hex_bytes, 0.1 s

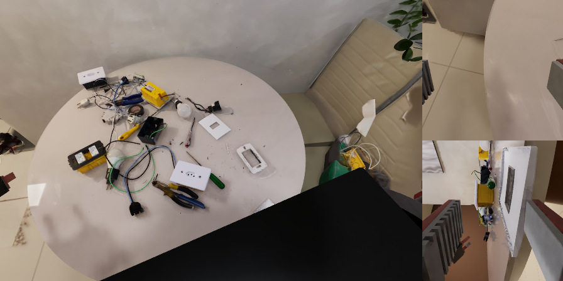R 256 632 92, -70 6 72, 8 100 0, 36. L -602 527 227, -27 65 71, 93 -1 37, 70. Base. Head -22 55. Camera 658, 0 82 57, 100 0 0

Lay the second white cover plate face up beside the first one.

80F81A7F981881080F816800800800800800800000800800800800800
